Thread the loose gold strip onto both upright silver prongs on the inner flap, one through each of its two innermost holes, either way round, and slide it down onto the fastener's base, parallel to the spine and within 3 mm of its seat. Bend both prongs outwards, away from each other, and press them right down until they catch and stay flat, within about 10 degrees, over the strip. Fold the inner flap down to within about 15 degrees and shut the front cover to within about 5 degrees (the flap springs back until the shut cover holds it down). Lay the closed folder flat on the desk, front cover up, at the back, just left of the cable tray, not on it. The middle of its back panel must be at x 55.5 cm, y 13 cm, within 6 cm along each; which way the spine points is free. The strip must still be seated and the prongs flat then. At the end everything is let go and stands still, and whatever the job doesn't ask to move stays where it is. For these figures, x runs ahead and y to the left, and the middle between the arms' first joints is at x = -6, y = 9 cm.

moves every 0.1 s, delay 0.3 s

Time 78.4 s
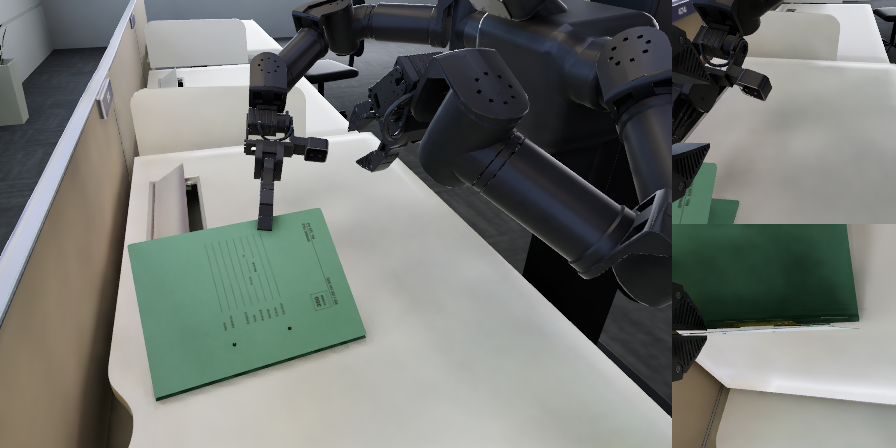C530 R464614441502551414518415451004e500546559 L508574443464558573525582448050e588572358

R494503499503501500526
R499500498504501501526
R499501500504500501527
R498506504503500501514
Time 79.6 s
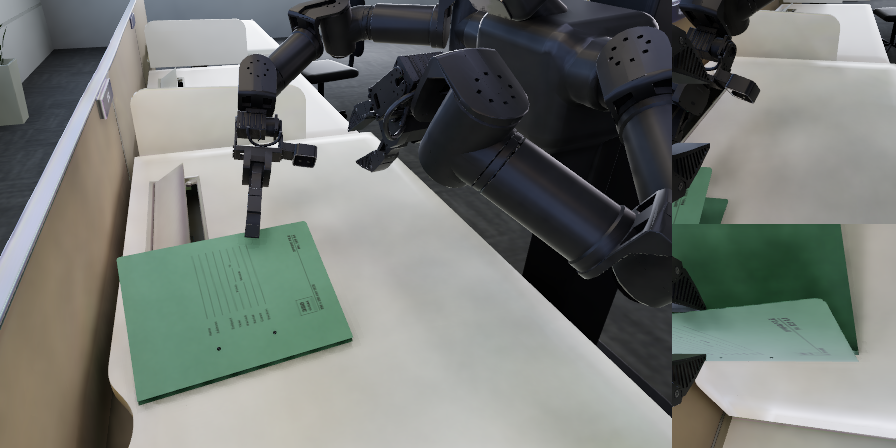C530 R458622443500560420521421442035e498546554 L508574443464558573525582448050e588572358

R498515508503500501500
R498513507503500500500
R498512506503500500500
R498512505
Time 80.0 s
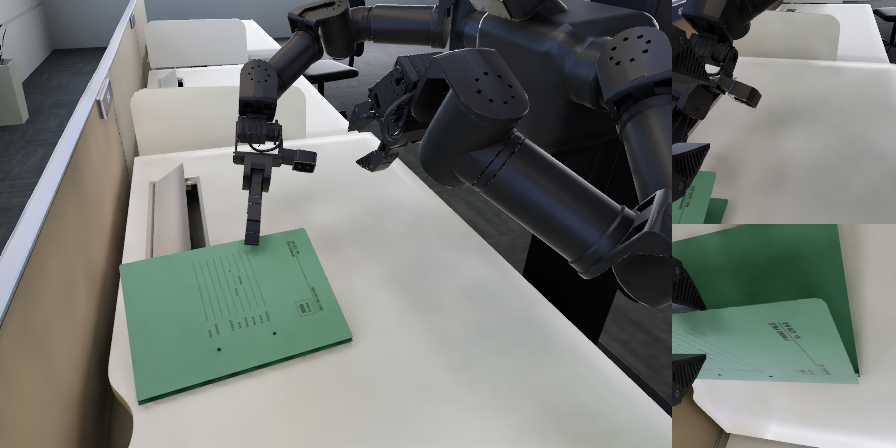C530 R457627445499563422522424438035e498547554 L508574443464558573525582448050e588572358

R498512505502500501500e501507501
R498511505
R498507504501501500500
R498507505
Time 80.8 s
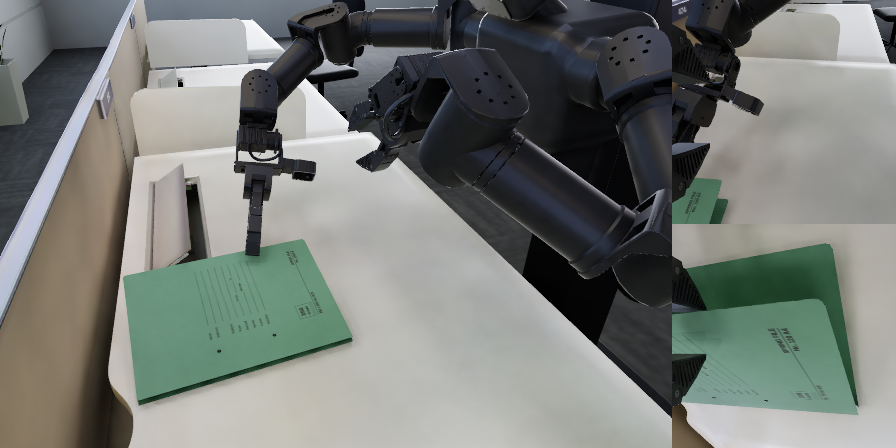C530 R456635448498566425523427435035e498550553 L508574443464558573525582448050e588572358

R499506503
R499506503
R500505503
R500504503501500500500
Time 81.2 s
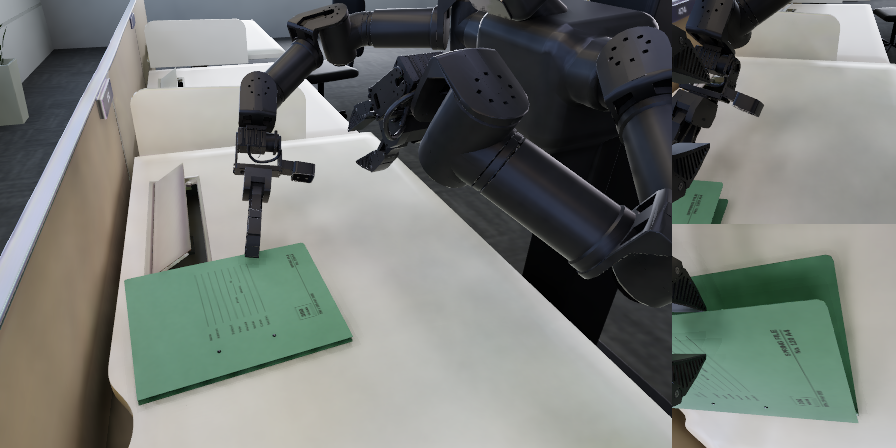C530 R456636449498567426523428435035e498551552 L508574443464558573525582448050e588572358

R499504503
R499504502
R499504502
R500504502
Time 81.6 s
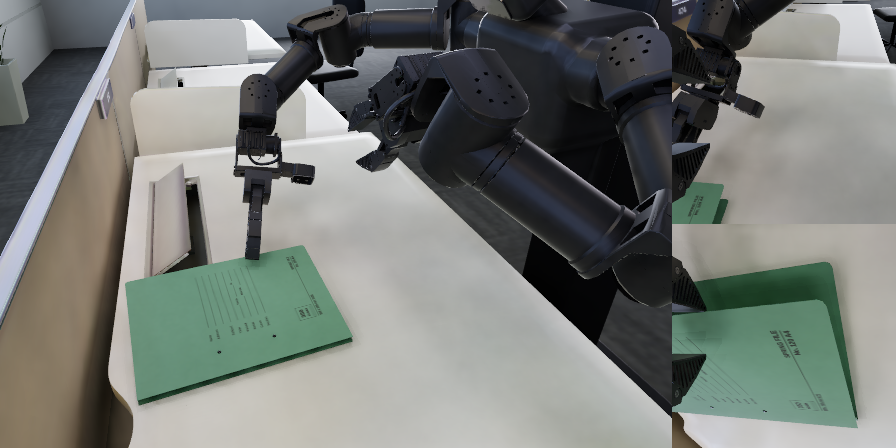C530 R456638450498567426523428434035e498551552 L508574443464558573525582448050e588572358

R500503503
R500503503501501500500
R499503502
R499503502
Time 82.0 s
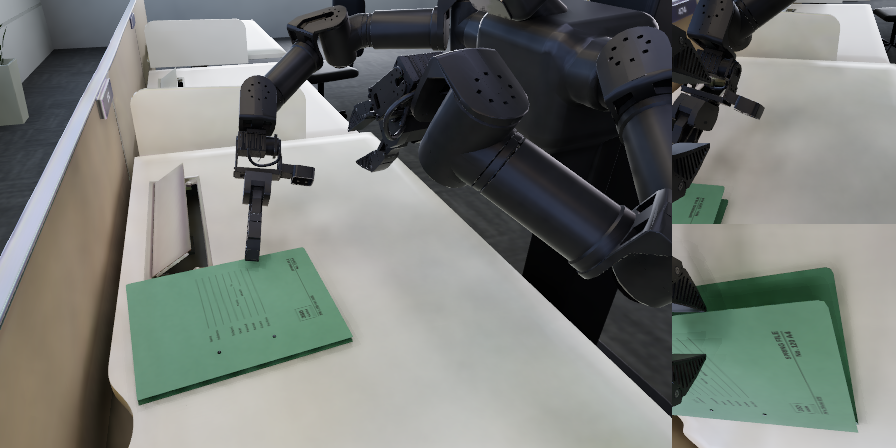C530 R456639450498567426523428434035e498552552 L508574443464558573525582448050e588572358

R499504503
R499504503
R499504502
R499502501
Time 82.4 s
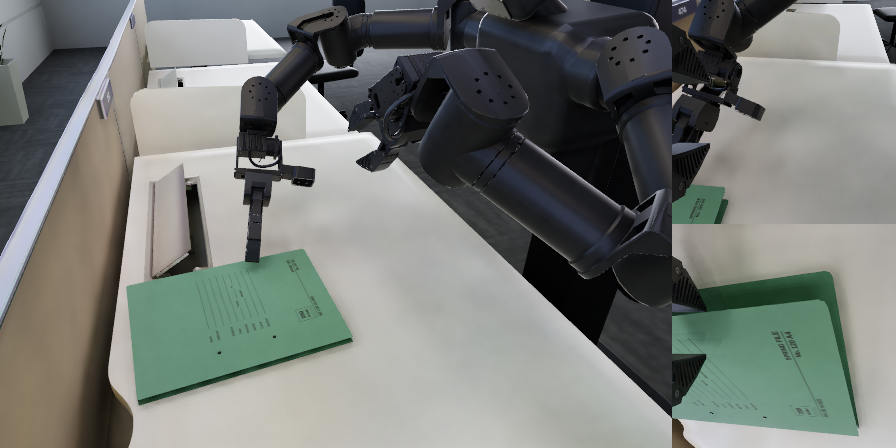C530 R455640450498568426523429434035e498552552 L508574443464558573525582448050e588572358

hold
hold
hold
R499505505
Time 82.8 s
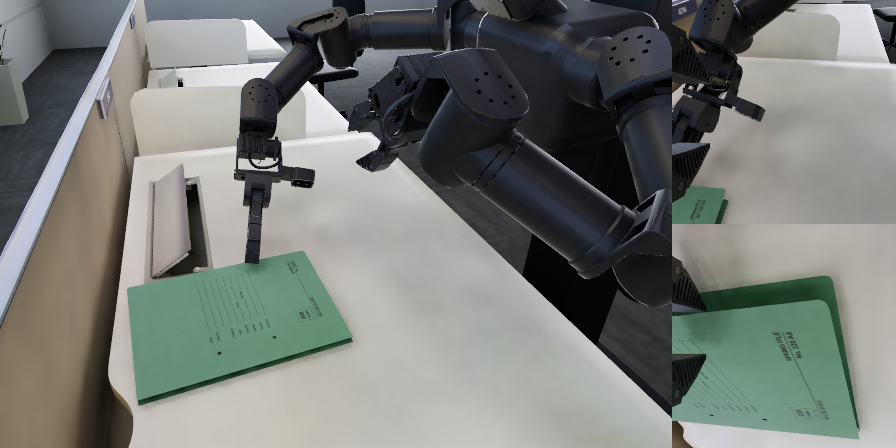C530 R455640450497568426522429434035e498552552 L508574443464558573525582448050e588572358

R498509508
R498510509
R497506510
R496502511
R493491518
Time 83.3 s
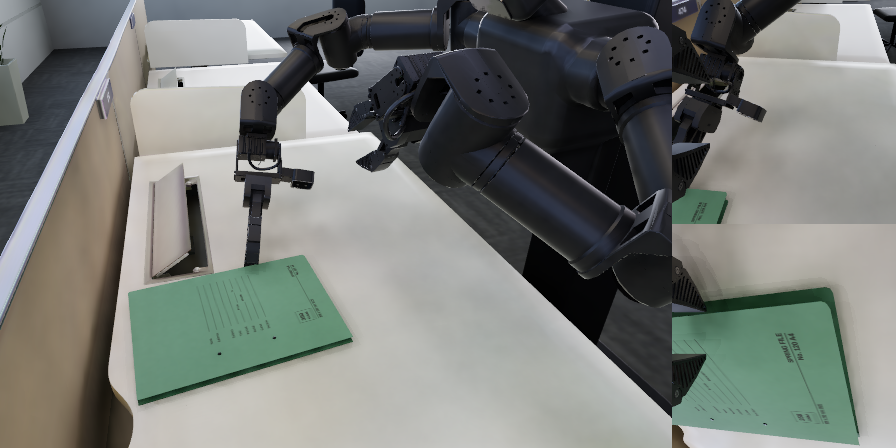C530 R455643453497568427523429434035e499553552 L508574443464558573525582448050e588572358

R492480523
R489465524
R490458524
R490453518
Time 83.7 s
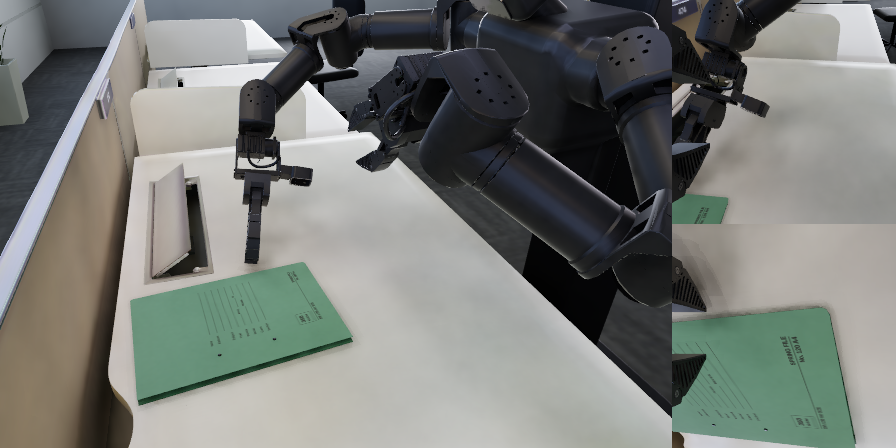C530 R453640459498568427522429433035e499551555 L508574443464558573525582448050e588572358

R492452513
R495470506
R497487502
hold
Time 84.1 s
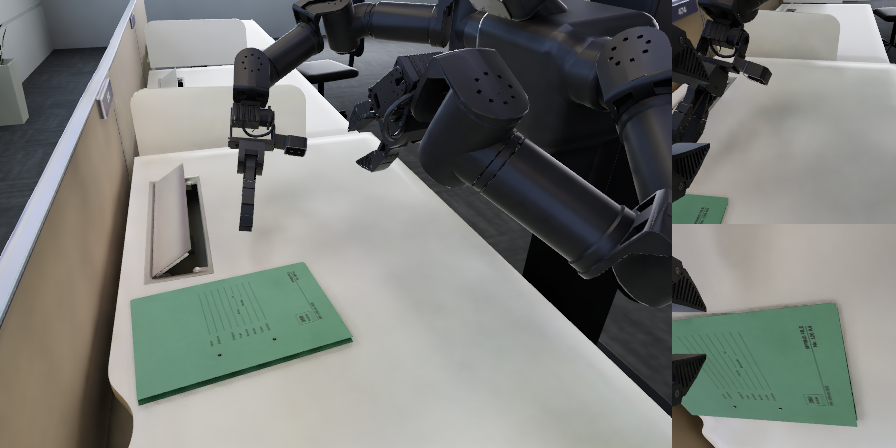C530 R451624467498568427522429433035e501545562 L508574443464558573525582448050e588572358

hold
hold
hold
hold
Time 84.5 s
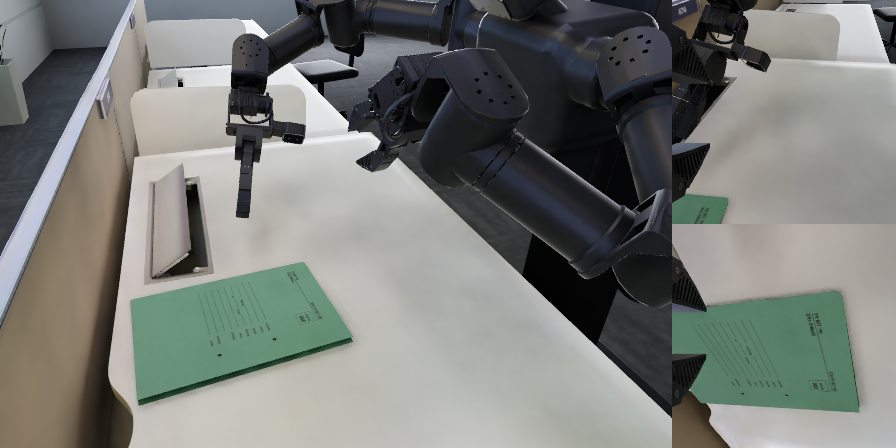C530 R450621467498568427522429433035e501542563 L508574443464558573525582448050e588572358

hold
hold
hold
hold
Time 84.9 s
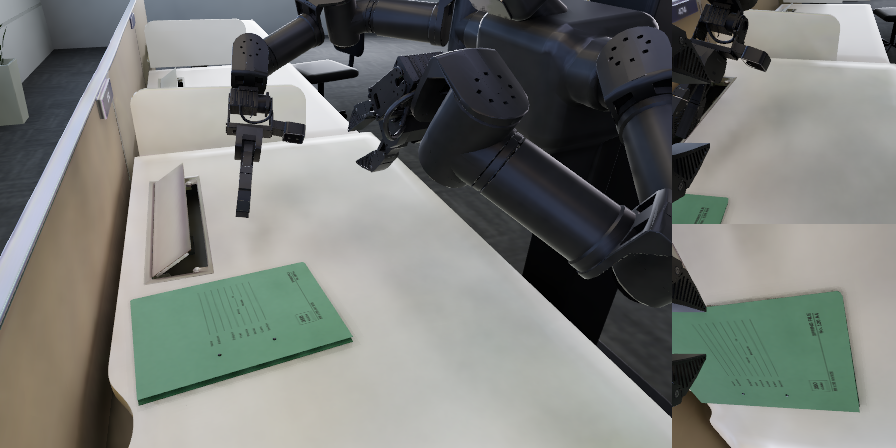C530 R450621467497568427522429433035e501542563 L508574443464558573525582448050e588572358

hold
hold
hold
hold
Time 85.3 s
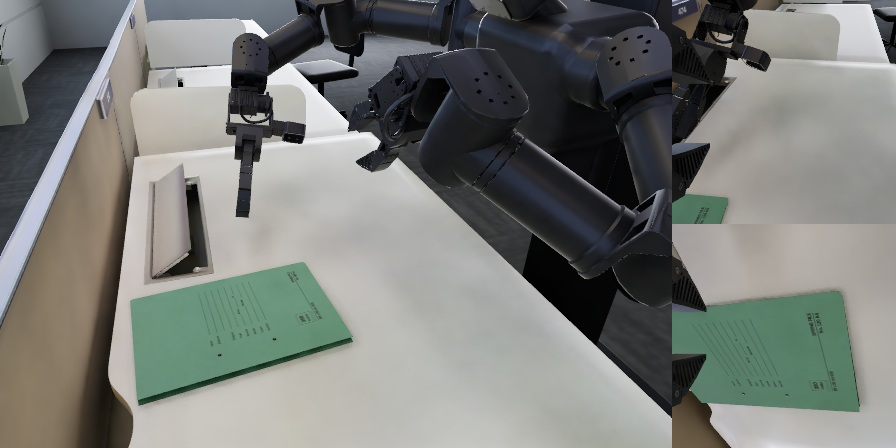C530 R450621467497568427522429433035e501542563 L508574443464558573525582448050e588572358

hold
hold
hold
hold
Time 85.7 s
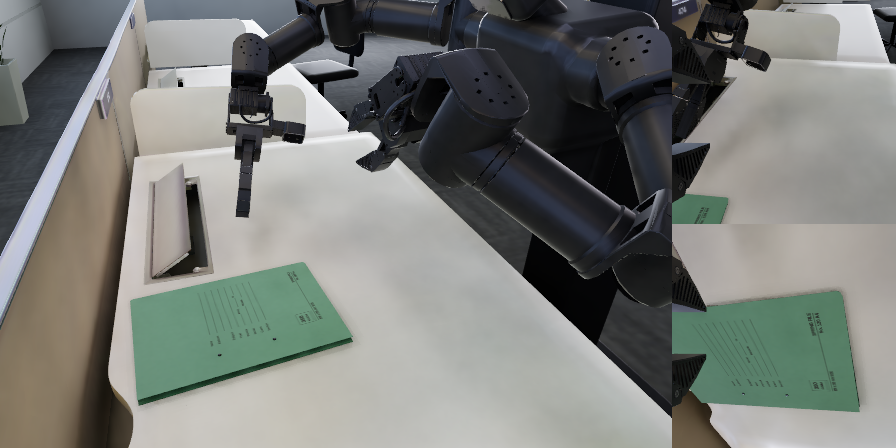C530 R450621467497568427522429433035e501542563 L508574443464558573525582448050e588572358

done
